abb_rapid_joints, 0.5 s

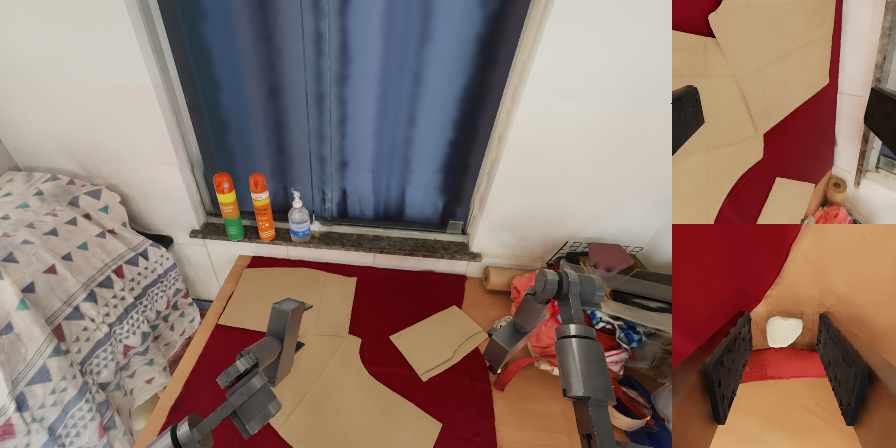R joints 129 -81 -81 -68 1 108 -47, 499 -423 22, 1 0 -100, 57 -82 0, 36. L joints -93 -97 146 -103 31 69 -126, 552 88 118, 73 -25 -64, 60 -21 77, 94. Torso joints 400. Base. Camera 55 -2 829, 79 0 -61, 0 -100 -1
T_ROB_R: MoveAbsJ [129.2,-81.2,-81.1,-68.4,1.3,108.0,-47.1], vmax, fine, tool0;
T_ROB_R: g_MoveTo 36.2;
T_ROB_L: MoveAbsJ [-92.8,-97.3,145.5,-102.6,31.1,68.6,-126.4], vmax, fine, tool0;
T_ROB_L: g_MoveTo 93.6;
Set_torso [400.0];
Set_base [0.0,0.0,0.0];

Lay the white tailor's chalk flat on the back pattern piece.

T_ROB_R: MoveAbsJ [129.1,-81.2,-81.1,-67.8,1.3,107.2,-47.1], vmax, fine, tool0;
T_ROB_R: g_MoveTo 34.9;
T_ROB_L: g_MoveTo 94.0;
